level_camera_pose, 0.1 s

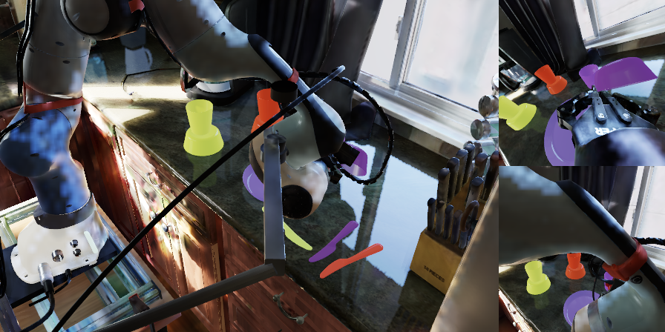R 180 642 885, 30 35 89, 82 38 -42, 5. Camera 746, 0 60 80, 100 0 0
R545661471530535589582538458005

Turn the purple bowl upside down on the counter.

R551662469532529590579544458000
